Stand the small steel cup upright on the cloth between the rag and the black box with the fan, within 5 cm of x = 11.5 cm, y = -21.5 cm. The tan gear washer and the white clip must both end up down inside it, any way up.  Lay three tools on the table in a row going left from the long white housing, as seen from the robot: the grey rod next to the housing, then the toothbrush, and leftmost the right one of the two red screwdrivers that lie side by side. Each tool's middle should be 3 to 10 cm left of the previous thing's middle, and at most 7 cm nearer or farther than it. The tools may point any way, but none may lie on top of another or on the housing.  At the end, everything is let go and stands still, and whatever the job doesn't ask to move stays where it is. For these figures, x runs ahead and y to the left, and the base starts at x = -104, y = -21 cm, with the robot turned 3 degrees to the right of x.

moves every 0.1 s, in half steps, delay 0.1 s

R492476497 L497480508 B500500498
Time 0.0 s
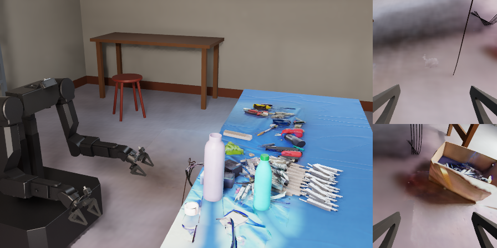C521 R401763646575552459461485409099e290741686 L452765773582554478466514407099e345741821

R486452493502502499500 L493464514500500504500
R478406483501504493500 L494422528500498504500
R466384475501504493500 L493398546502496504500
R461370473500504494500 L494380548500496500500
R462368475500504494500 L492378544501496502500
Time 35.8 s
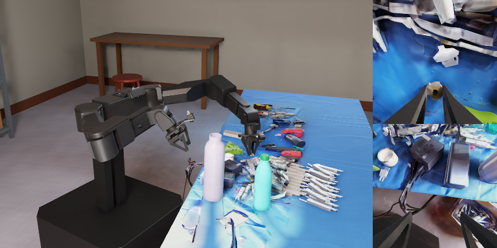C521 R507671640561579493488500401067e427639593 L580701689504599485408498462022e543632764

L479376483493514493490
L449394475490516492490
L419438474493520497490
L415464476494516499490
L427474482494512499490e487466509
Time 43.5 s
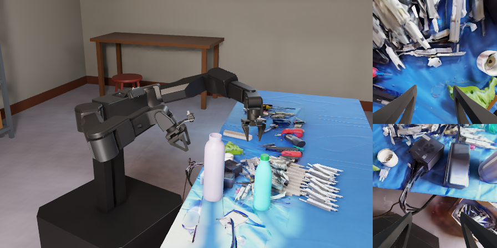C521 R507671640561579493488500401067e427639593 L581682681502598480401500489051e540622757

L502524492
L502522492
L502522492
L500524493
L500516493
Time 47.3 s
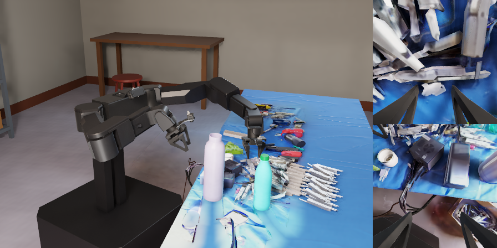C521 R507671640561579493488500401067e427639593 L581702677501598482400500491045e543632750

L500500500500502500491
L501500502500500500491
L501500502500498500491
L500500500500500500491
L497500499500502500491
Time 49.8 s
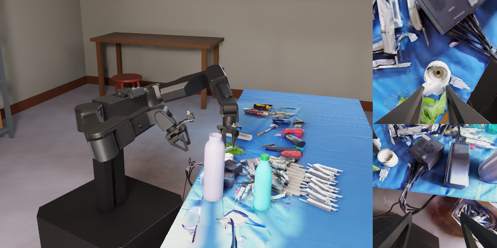C521 R507671640561579493488500401067e427639593 L552687673502598481400500491031e539618757

L496532505
L495530503
L497526502
L496526501
L494524502e508520497
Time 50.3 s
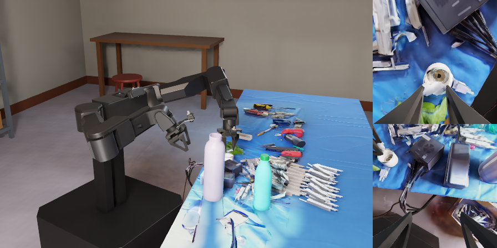C521 R507671640561579493488500401067e427639593 L552690673501598481400500491031e540620757

L494520502e506516498
L489512498
L494500499
L494498499
L494498499
L496498498
hold
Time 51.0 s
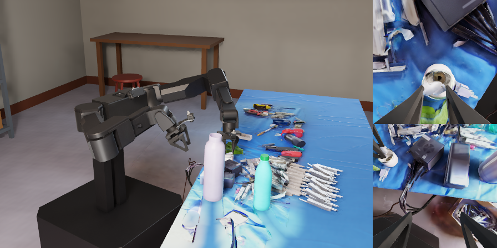C521 R507671640561579493488500401067e427639593 L552694673502598482400500491031e541622756

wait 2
L492502498
L486504497
L489504498
L494502499
hold
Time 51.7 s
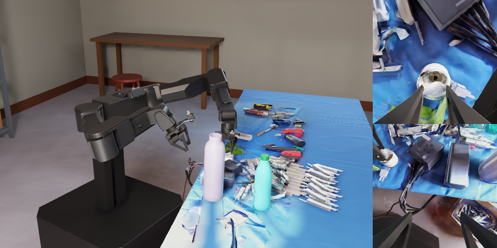C521 R507671640561579493488500401067e427639593 L551694673501599483400500491031e541622756

hold
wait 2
L499500498500500500514
L499500498500500500507
hold
hold
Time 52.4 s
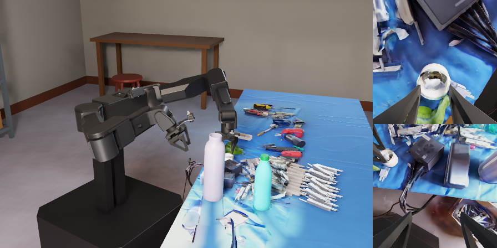C521 R507671640561579493488500401067e427639593 L551694673501598483400500491039e540622756

hold
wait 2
L499480498500496500500
L500458500500492500500
L503434498499480498500
L504424499496468498500
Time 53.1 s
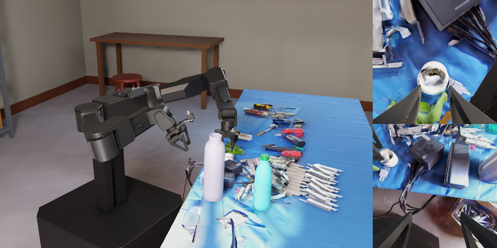C521 R507671640561579493488500401067e427639593 L551690673501599483401499485038e540620757

L511442512498466497500
L515462526499466498500
L529484546500464500500
L538496559500464500500
L548502574500460500500
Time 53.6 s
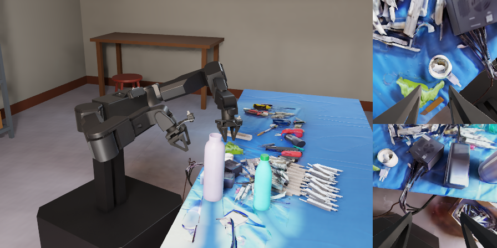C521 R507671640561579493488500401067e427639593 L554679677508598484410500456038e537614760

L551510577501458502500
L547512575501460502500
L548512573501460502500
L548510576501460502500
L551510577500460500500
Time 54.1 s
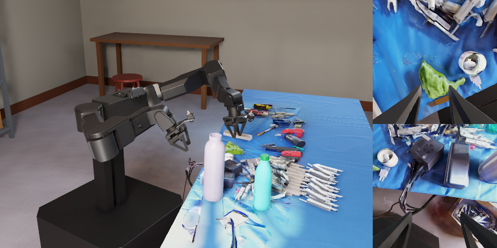C521 R507671640561579493488500401067e426639593 L564680691512598487430499429038e537615770

L550510575500458500500e501522548
L548510576501458502500e504524544
L546512570499460503500
L547518572499460503500
L551516574499458503500
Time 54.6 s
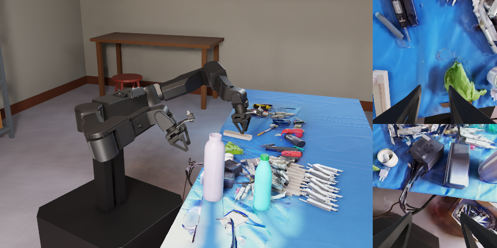C521 R507671640561579493488500401067e426639593 L574680706516598492457500410038e537617778

L553518580499456503500
L553522580501454502500
L551524581502454503500
L550526582502456503500
L551522584501456502500e503528525
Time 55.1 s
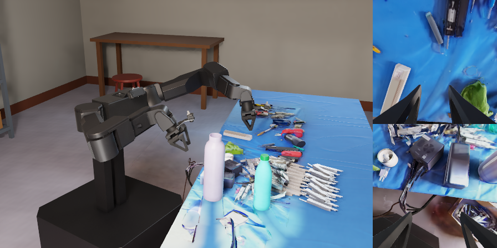C521 R507671640561579493488500401067e426639593 L584681720518598497489499401038e537619782

L550524587501454504500
L550522582498454504500
L550514580498456501500
L549514578498456501500
L550516582499454503500
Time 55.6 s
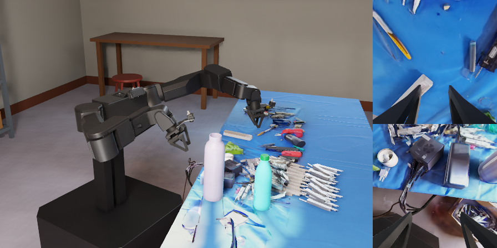C521 R507671640561579493488500401067e426639593 L595683736518598504523499403038e537623785

L550518582499454503500
L550516582498454501500
L542518575499458503500
L530514554501472502500
L525510546501476502500
